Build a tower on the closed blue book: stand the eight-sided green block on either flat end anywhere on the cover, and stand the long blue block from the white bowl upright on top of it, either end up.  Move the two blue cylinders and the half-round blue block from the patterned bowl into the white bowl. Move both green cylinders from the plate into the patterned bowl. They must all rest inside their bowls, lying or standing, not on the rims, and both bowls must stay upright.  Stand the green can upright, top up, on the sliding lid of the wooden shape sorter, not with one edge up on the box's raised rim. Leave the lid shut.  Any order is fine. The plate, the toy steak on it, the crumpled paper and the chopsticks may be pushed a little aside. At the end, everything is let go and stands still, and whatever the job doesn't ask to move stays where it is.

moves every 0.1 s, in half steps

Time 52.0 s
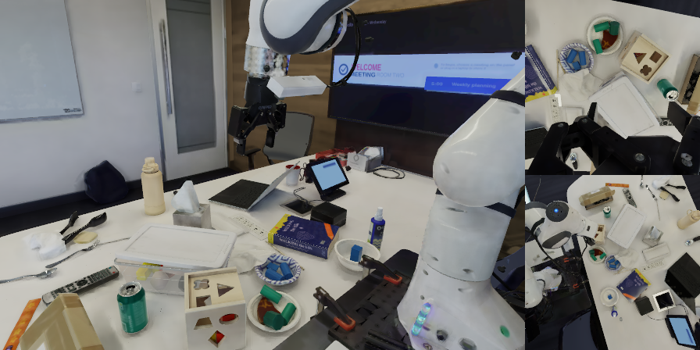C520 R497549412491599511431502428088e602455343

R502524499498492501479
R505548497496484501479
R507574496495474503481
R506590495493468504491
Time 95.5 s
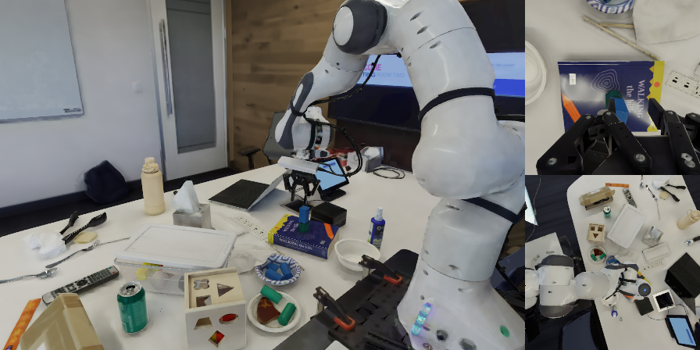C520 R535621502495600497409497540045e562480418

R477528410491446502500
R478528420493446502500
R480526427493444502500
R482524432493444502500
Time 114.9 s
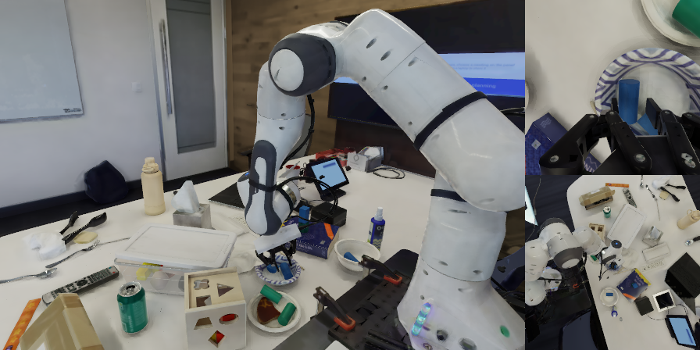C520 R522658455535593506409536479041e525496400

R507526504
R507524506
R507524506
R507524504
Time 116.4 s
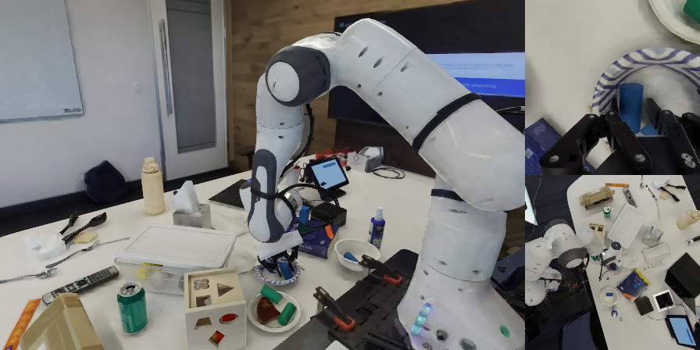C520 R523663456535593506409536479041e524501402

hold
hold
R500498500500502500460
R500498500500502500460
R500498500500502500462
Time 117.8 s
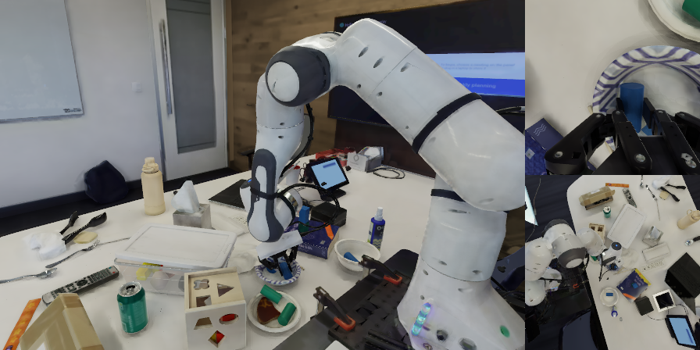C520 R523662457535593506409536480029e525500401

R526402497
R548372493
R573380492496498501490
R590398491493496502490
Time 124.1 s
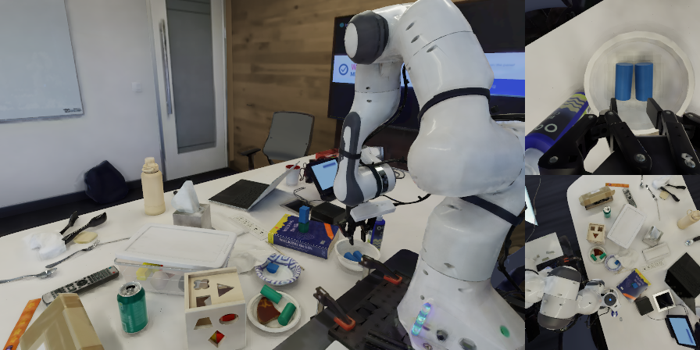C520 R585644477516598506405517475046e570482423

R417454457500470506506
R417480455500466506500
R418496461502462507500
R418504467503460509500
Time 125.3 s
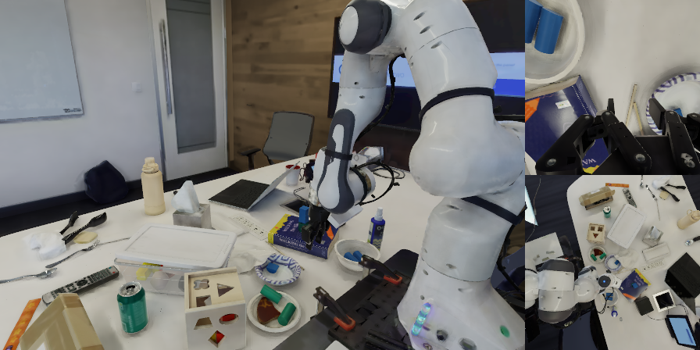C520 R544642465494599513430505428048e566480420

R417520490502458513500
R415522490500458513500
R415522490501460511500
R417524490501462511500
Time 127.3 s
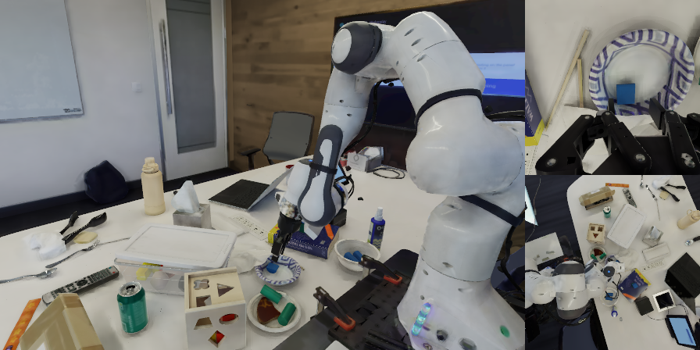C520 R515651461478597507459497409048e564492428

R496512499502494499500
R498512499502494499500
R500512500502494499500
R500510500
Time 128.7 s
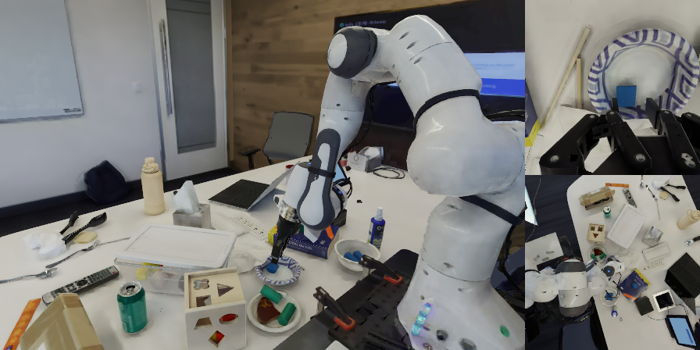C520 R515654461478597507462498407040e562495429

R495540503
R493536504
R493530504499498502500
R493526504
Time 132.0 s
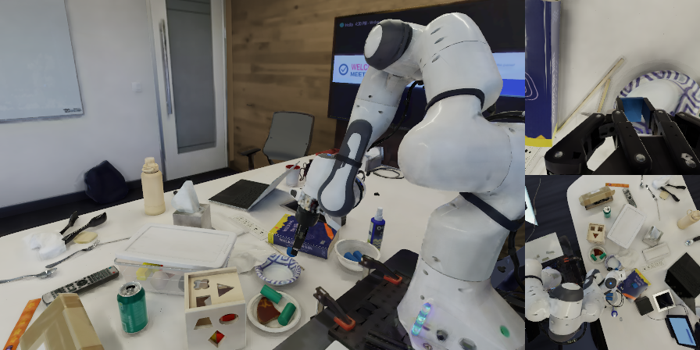C520 R532649466479598502480498402029e586491431

R597470495497464482490
R598470500499462483490
R600468500501462484490
R600468500501460484490
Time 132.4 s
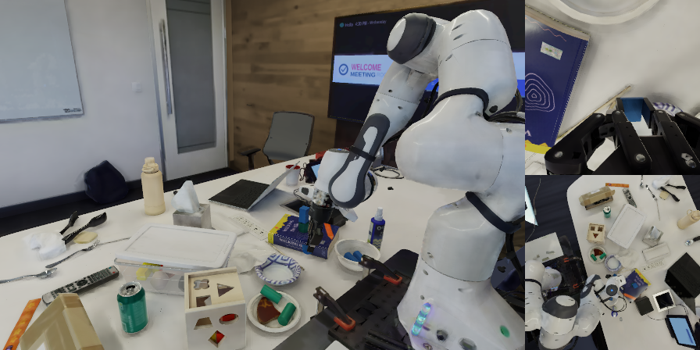C520 R545647468484599499498499400029e598489429

R601468498501460482490
R601468498501462482490
R601468498501462482490
R599468498501462482490
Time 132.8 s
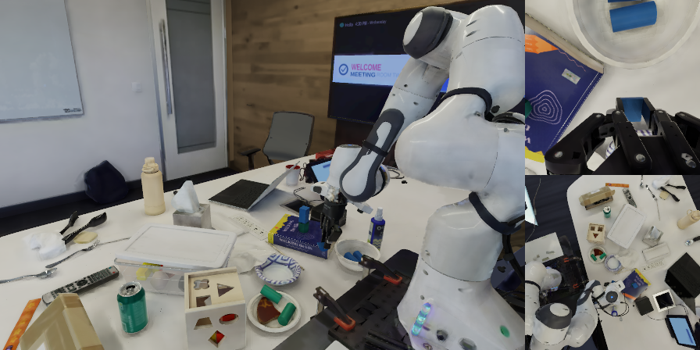C520 R559645471490599499517501401029e605486426

R599468498501464484490
R597480497501466484490
R597490497502468486490
R579514494501474488490
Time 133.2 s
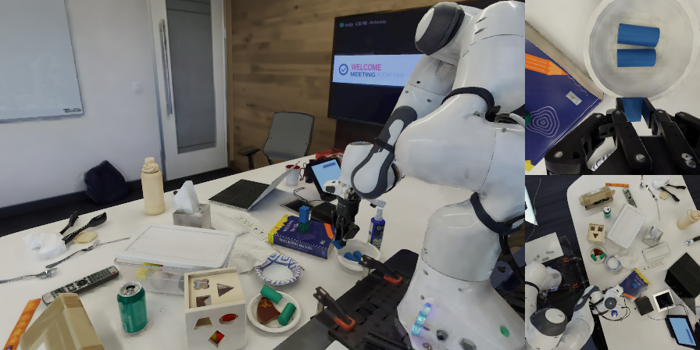C520 R572644473495600500533501405029e610485424

R562528493500480487490
R543536496501484490490
R520528502500488494490
R507530504501494496490
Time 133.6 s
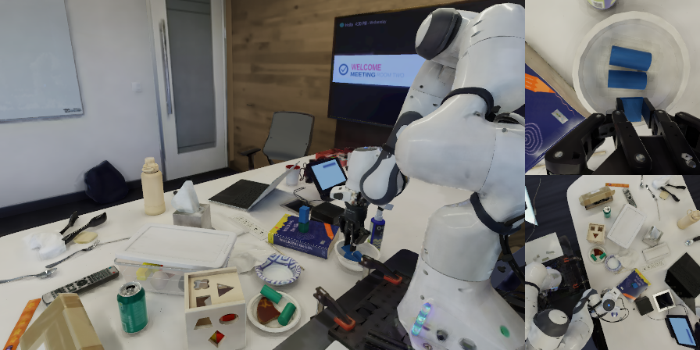C520 R579647471499600500539500408029e611486424

R500530506
R501530504
R501528504
R501524504
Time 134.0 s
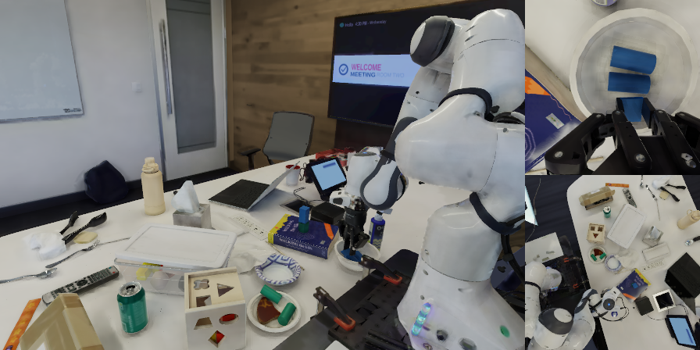C520 R579652471499600500542500409029e610490427

R500522506
R500520506
R500518506
R501512504
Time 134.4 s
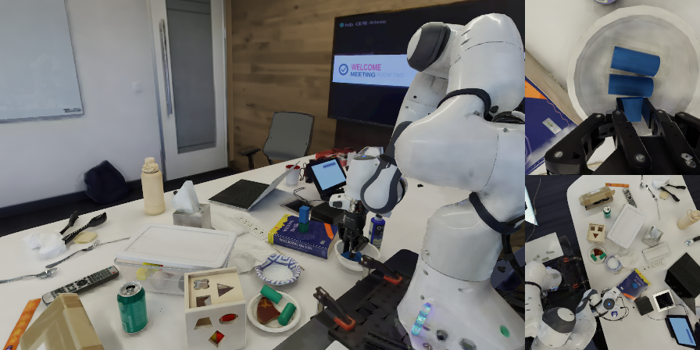C520 R579655472499600499542500409029e609492429

R501508504
R501504504
R501500504
R501500504
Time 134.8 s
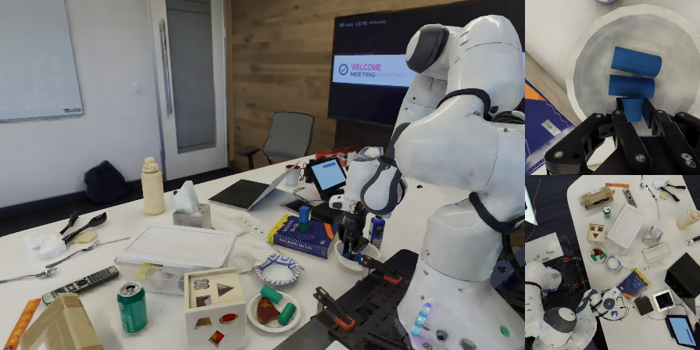C520 R579656472499600499542500409029e609493429

R501500504
hold
hold
hold
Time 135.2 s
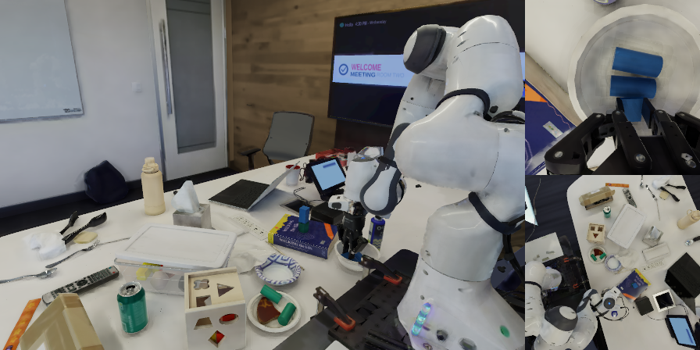C520 R579656472500600500540500408029e608493430

hold
R502498499
R502498499
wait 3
R501496498498498499514
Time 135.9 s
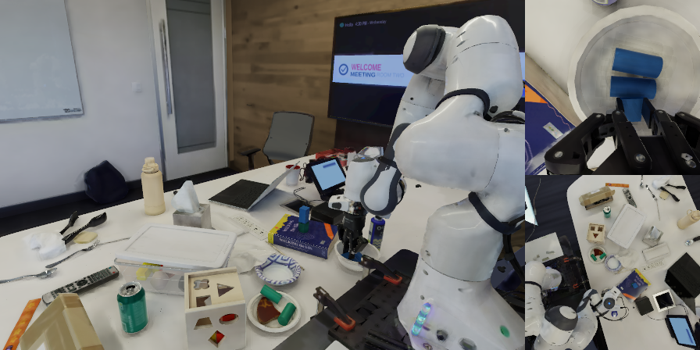C520 R579656472500600500540500408029e608493430

R501496498498498499513
R501496498498498499513
R501496498498498499506
hold
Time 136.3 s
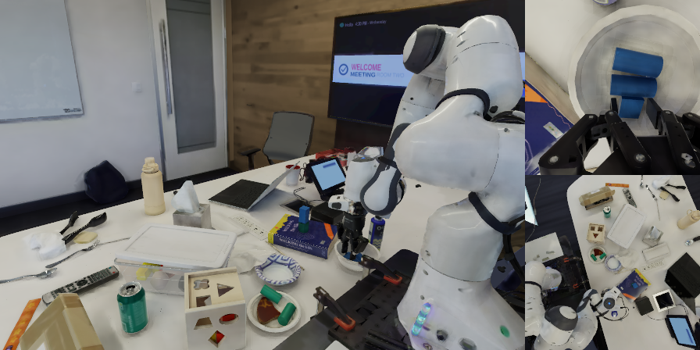C520 R579656472500600500540500408042e608493430

hold
R505498497
R505498497
R504498499
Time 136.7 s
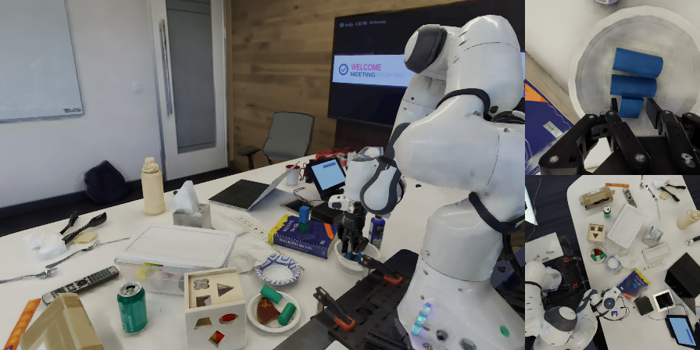C520 R579656472500600500541500409041e608493429

R501498498
hold
R497470497
R495440494
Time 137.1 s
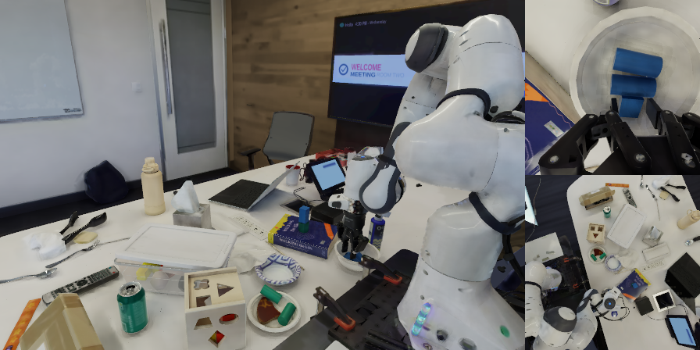C520 R578654473500600499541499409041e609491428

R474420482500506500500
R458412467500512500500
R439434451501518498506
R430460442501524498506
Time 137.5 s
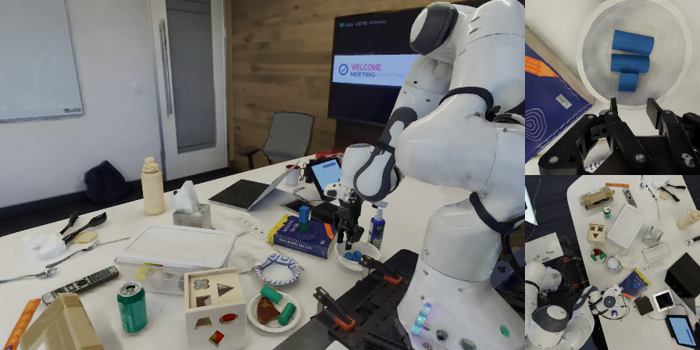C520 R572644469499600499537500407045e606483424

R422482439499528498500
R416494444501532498500
R416498452502534501500
R419500457504536501500
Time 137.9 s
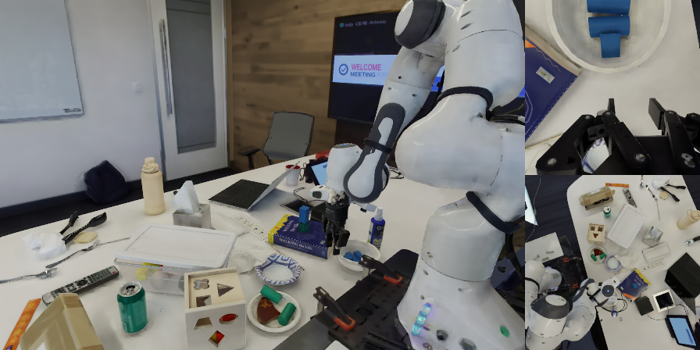C520 R559643460501600497524497403047e596480423

R420500460504538501500
R420500460504538501500
R418500459504540501500
R418498459504540501500
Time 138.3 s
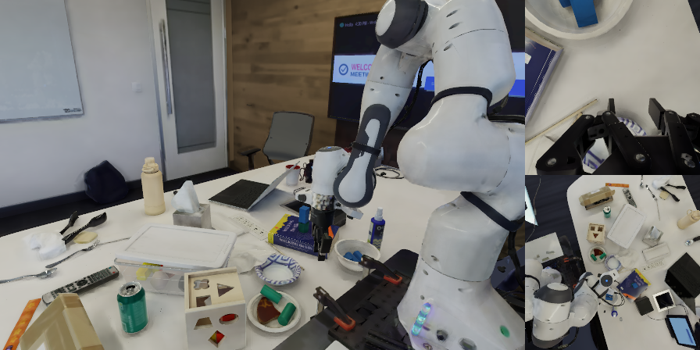C520 R547644452501600497508497400047e585480423

R417498457504540501500
R417498457503540503500
R417498457503540503500
R418500459503540503500
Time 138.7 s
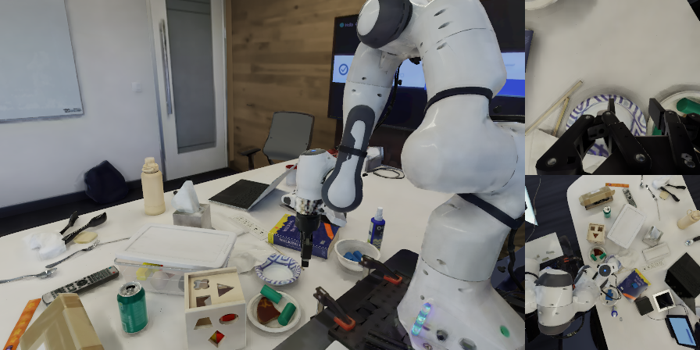C520 R535644445501600497490497401047e574480422

R418500459503540503500
R418500459503540503500
R419502457503538503500
R419502457503534503500
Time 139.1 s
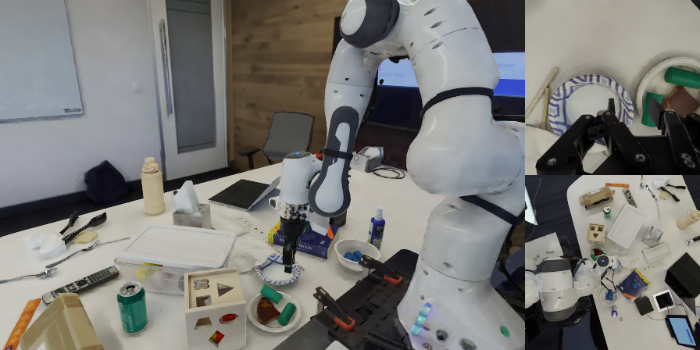C520 R522645437500600497473497404047e564480419

R441502472503526503500
R446504478501522502500
R450504485503520503500
R451504488503520503500
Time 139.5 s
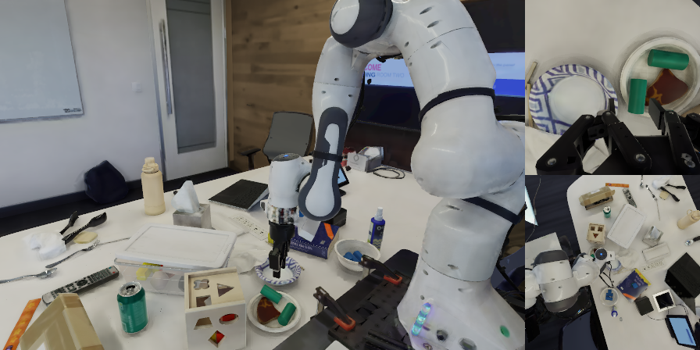C520 R515645432500600497465497406047e558480416

R457504491503516503500
R464514496501514502500
R471522500501512502500
R477528501501510502500
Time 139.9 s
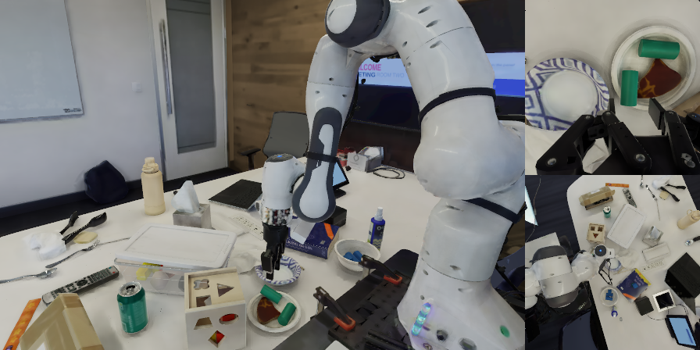C520 R511644430500600497461498408047e554480414

R479532500501508502500
R477534500501508502500
R475534499501508504500
R475534501501508504500
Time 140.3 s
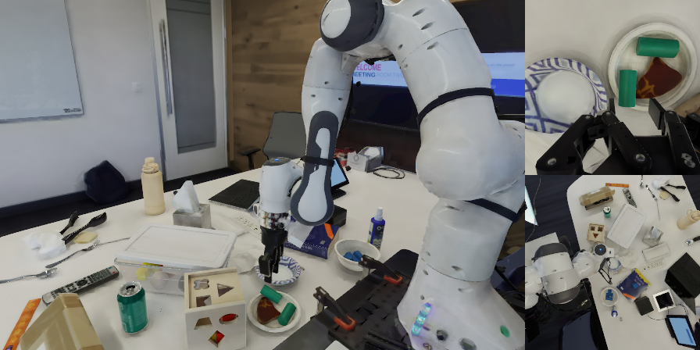C520 R510647429501600498460498409047e552481414

R477532501501508504500
R482528503501506502500
R484522506501506502500
R486520506501506504500
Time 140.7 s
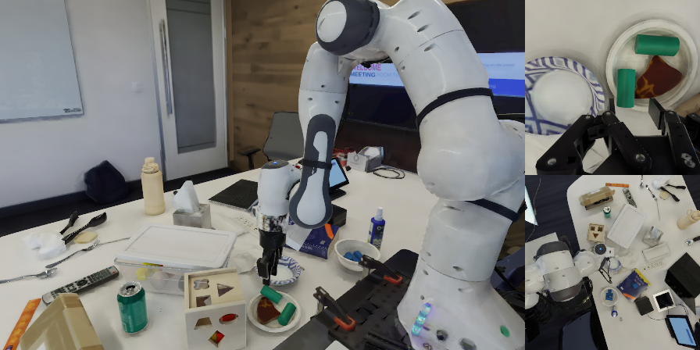C520 R509648429501600498459498409047e550483414

R486518506501506504500
R488516505501506504500
R489516503
R491512502
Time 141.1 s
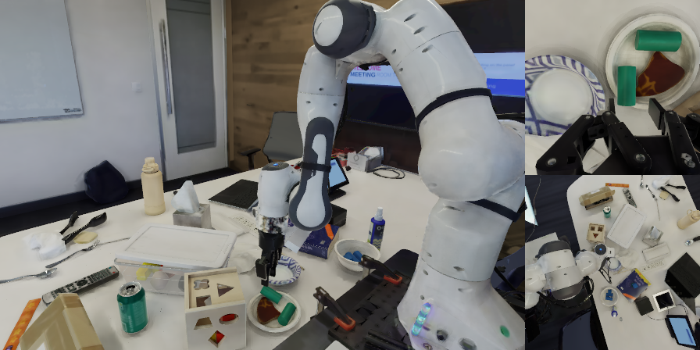C520 R508650429499600498457498410047e549484414

R496506501
R498502501
hold
R502496501
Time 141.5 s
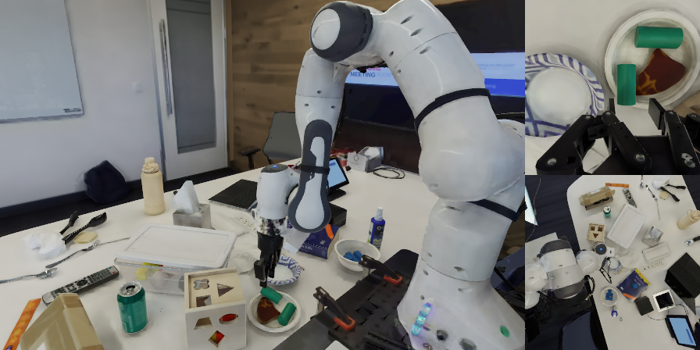C520 R507651429499600498457497410047e548486415

R502496501
R502496499
R502496499
R502496499
R502496501
R502496501
R502496501
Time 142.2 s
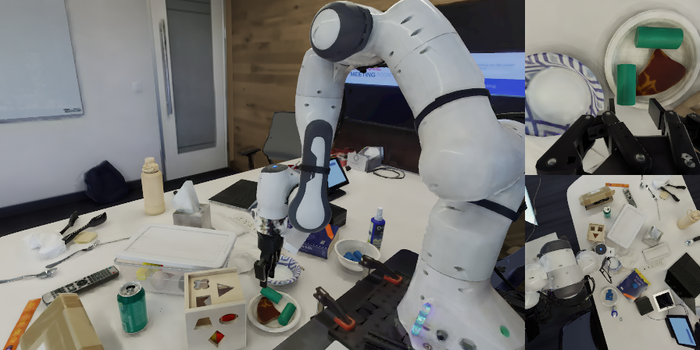C520 R507651429499600498457497410047e548486415

R509512498501502498489
R513524498501504498489
R514530496500504500492
R509538492
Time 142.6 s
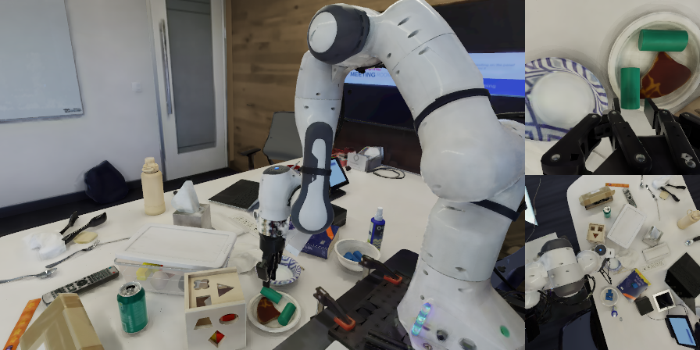C520 R509652430499600499455498410037e546487414

R503540490
R500538494
R494536498
R494534500
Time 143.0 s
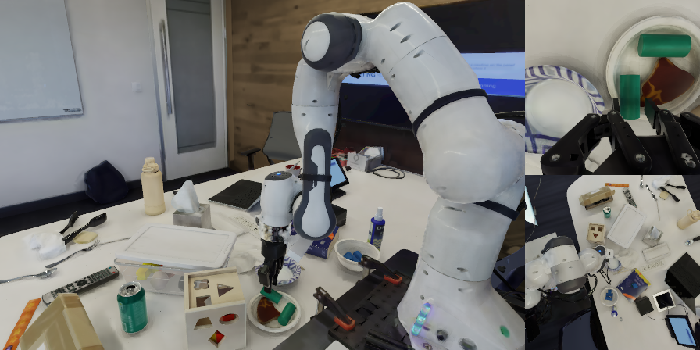C520 R510656429499600498455498411037e543490415

R493534502
R496534501
R496530501
R496524501
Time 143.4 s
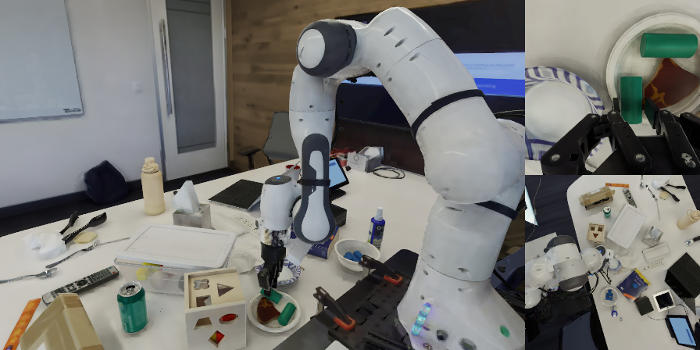C520 R510659429499600498455498411037e541492415

R494518500
R494514500
R496512501
R496510501
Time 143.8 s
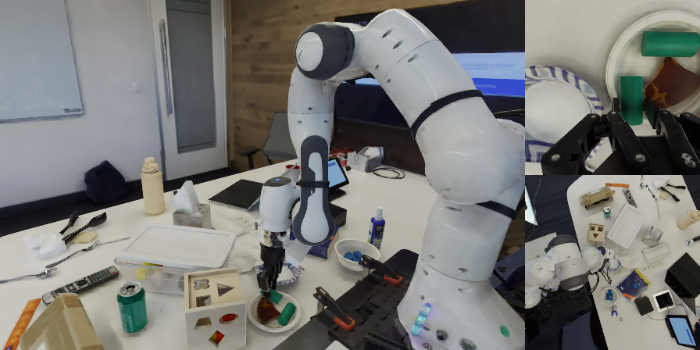C520 R509660429499600498455498411037e541493415

R498508499
R500506500
hold
hold
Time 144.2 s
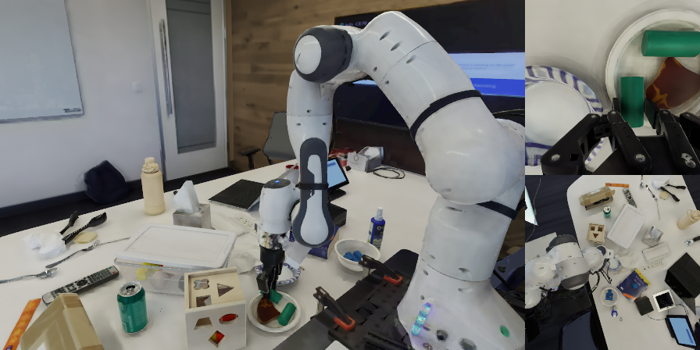C520 R509661429499600498455498411037e540494415

hold
hold
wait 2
R500498500500500500464
R500498500500500500464
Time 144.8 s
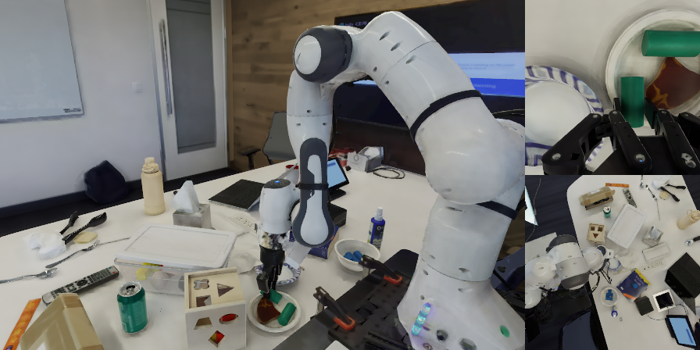C520 R509661429499600498455498411035e540495416

R500498500500500500466
R500498500501500498472
R500498500501500498472
R500498500501500498472
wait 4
R501472502
R503446505
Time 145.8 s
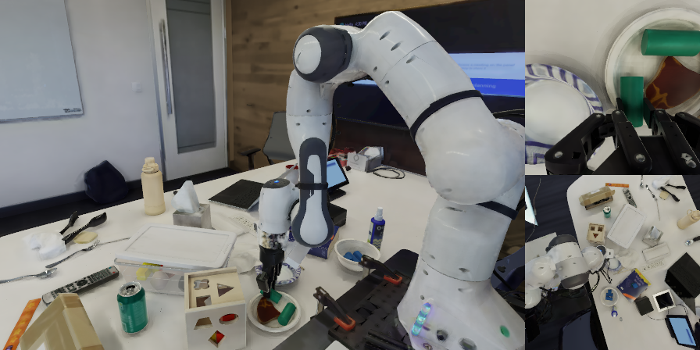C520 R508660429499600498456498410029e541493416

R510416524497500495490
R521394542494500492490
R534404562493500488490
R544424576492498485490
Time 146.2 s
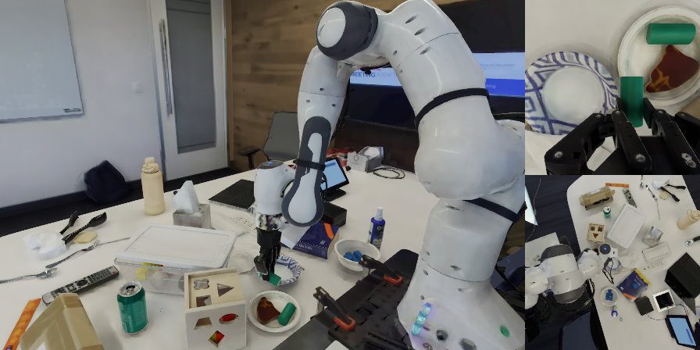C520 R509649437504600497453500412029e553485418

R545450574489496482490
R535470571487494481490
R525488572487494481490
R519502577487494481490
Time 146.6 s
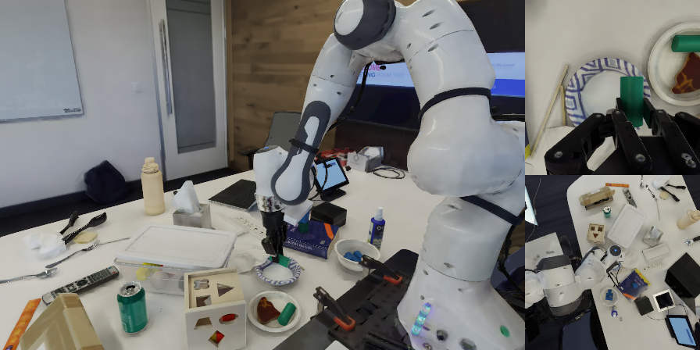C520 R516643448516599494453502412029e561483420

R514528571486494483490
R510552564486496485490
R503574545486496490490
R501584532489496495490
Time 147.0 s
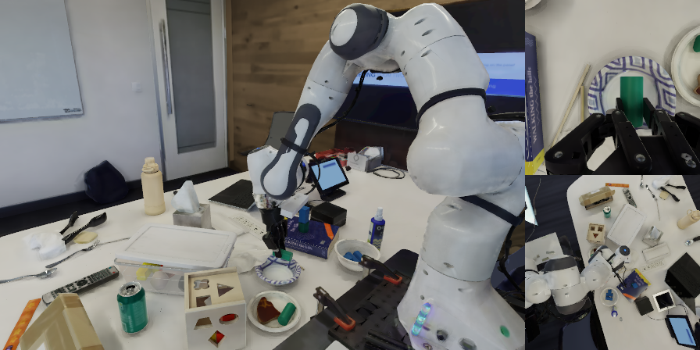C520 R518647457524596490454502411029e560488424

R500582521491496495490
R500560515492496498490
R499548512494496498490
R499540512496496499490
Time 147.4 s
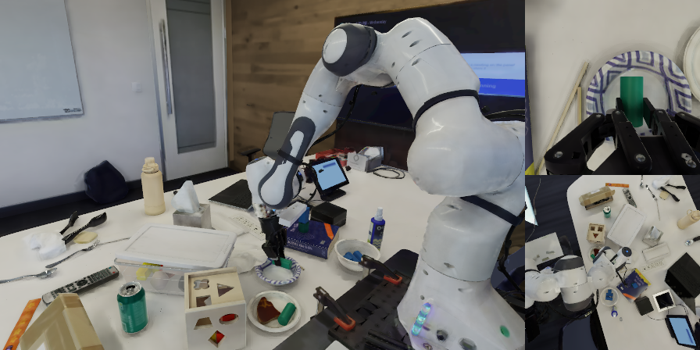C520 R519655458526596487453501412029e558496427

R499536510
R500534508498494499490
R500534508498494501490
R500534508
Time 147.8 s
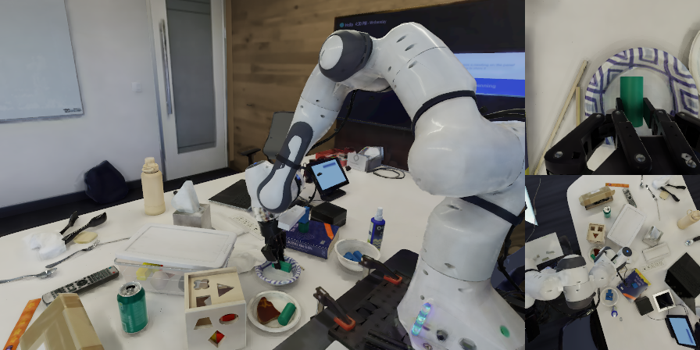C520 R518658458526596487453501412029e556498428

R502534509
R500532508
R499526510
R497520510499494504490
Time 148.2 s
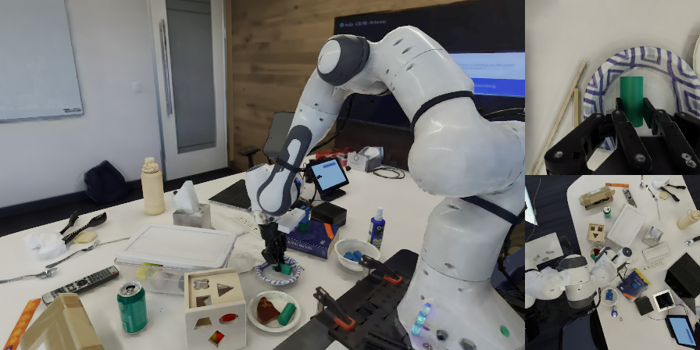C520 R519660458527595486453501412029e556500429

R497516510499494504490
R499514510499494504490
R500514508499494502490
R498514506
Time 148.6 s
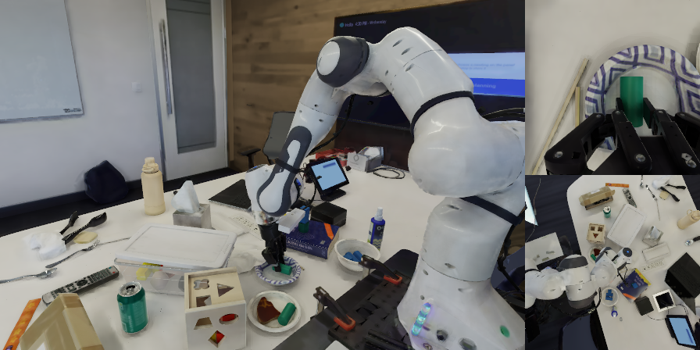C520 R519661459527595487454500411029e556501429

R499512504
R497508503
R498502501
hold
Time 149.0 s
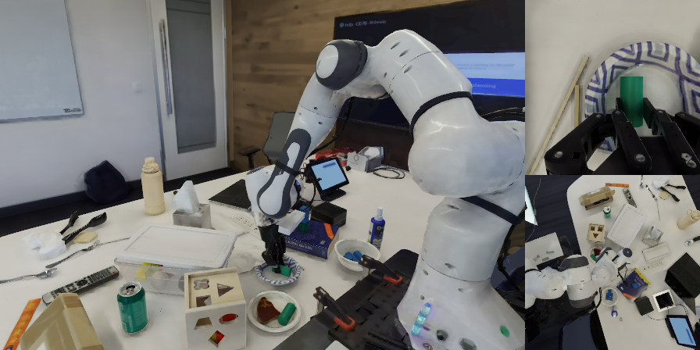C520 R519663459526596487455500411029e555502430

hold
hold
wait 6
R502498501500500500514
R502498501500500500513
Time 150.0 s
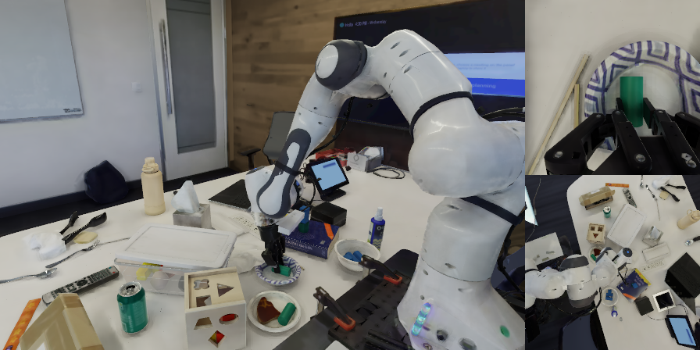C520 R518663459526596487455500410032e555502430

R502498501500500500513
R502498501500500500506
hold
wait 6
R501470496
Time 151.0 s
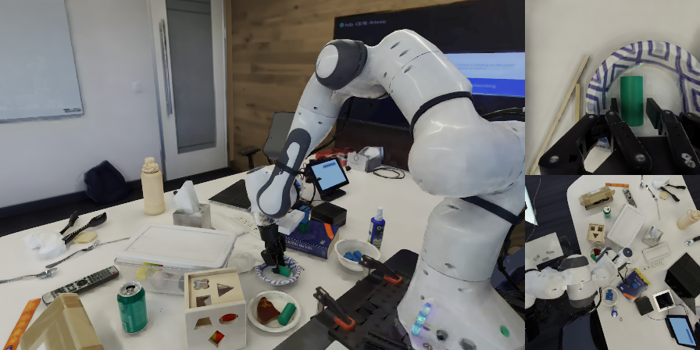C520 R518662460526596487455500410041e555502429

R502440494
R502422478499488504500
R504412457496478507500
R507428442493466508507
